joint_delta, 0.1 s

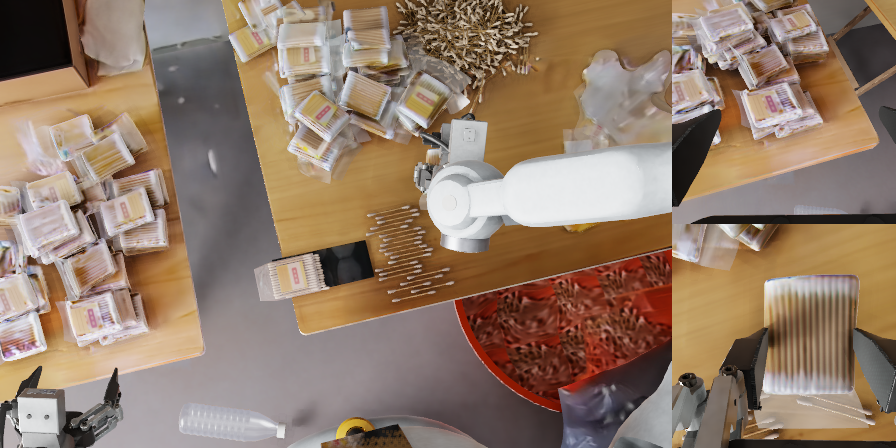R joints -148 -48 77 108 146 14 53, 476 -217 62, 40 -13 -91, -32 -95 -1, 54. L joints 121 -68 -70 -136 -27 29 28, 292 337 175, 77 -21 -60, -25 -97 1, 98. Camera 110 38 1265, 26 -6 -96, -23 -97 0

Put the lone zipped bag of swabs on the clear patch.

R522548468497454435449485
